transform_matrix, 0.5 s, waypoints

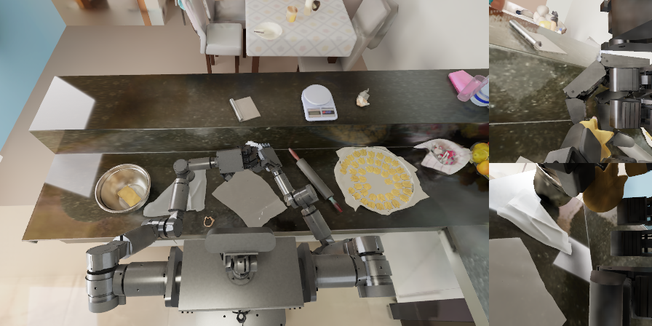R 515 -39 225, -6 88 -46, -100 -3 8, 30, tips -59 -71 133, -67 -111 133, -40 -120 126, -6 -90 63. L 518 -35 255, 64 -20 -74, 27 -84 47, 23, tips -57 92 119, -58 117 115, -35 143 124, -11 105 33. Camera -102 6 1257, 50 -3 -86, -4 -100 2
right matrix: -0.056 -0.996 -0.062 0.515 -0.468 -0.028 0.883 -0.039 -0.882 0.079 -0.464 0.225; gripper: 0.030; thumb: -0.059 -0.071 0.133; index: -0.067 -0.111 0.133; middle: -0.040 -0.120 0.126; ring: -0.006 -0.090 0.063
left matrix: 0.715 0.273 0.644 0.518 0.503 -0.840 -0.202 -0.035 0.486 0.468 -0.738 0.255; gripper: 0.023; thumb: -0.057 0.092 0.119; index: -0.058 0.117 0.115; middle: -0.035 0.143 0.124; ring: -0.011 0.105 0.033

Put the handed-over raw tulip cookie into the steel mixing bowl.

right matrix: -0.053 -0.996 -0.069 0.515 -0.468 -0.036 0.883 -0.040 -0.882 0.079 -0.464 0.223; gripper: 0.029; thumb: -0.059 -0.069 0.134; middle: -0.039 -0.120 0.126; ring: -0.006 -0.090 0.064
left matrix: 0.715 0.273 0.644 0.521 0.503 -0.840 -0.202 -0.036 0.486 0.468 -0.738 0.251; gripper: 0.024; index: -0.057 0.116 0.114; middle: -0.034 0.142 0.123; ring: -0.011 0.105 0.032
